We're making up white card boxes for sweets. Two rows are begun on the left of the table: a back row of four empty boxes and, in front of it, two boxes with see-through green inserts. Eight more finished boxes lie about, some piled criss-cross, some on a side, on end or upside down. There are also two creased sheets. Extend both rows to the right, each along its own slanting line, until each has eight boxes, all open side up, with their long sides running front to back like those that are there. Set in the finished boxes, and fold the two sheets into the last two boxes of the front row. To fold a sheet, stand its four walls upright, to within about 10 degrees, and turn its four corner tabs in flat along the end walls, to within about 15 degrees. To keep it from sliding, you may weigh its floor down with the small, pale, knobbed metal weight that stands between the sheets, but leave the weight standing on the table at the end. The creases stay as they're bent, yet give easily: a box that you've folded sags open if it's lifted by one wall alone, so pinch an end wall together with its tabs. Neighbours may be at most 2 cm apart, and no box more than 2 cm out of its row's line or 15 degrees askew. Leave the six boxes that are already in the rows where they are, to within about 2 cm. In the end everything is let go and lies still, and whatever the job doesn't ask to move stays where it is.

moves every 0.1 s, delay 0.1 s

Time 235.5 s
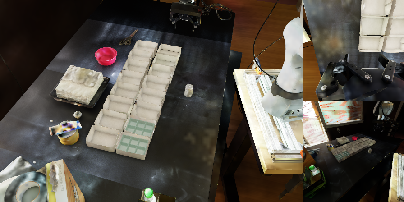C549 R543685524499600500404499527088e604564437

R499496501
R499496501
R498496501
R498497502
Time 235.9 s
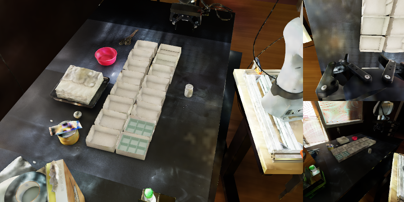C549 R543685523500600500404500528088e604564437

R498498501
R499499501
hold
hold
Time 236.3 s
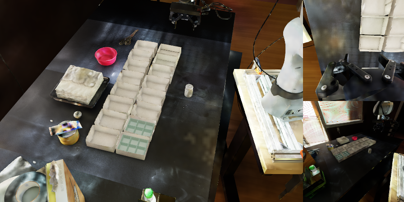C549 R543684524500600500404500528088e604564437

hold
hold
hold
hold
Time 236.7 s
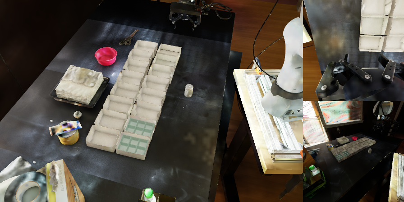C549 R542684524500600500404500528088e604564437

hold
hold
hold
hold
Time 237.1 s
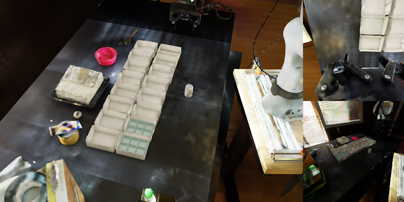C549 R542684524500600500404500528088e604564437

hold
hold
hold
hold
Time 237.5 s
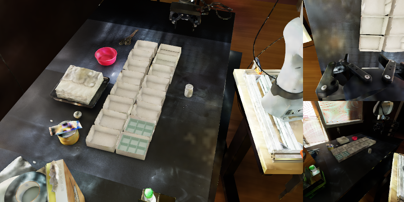C549 R543684524500600500404500528088e604564437

done
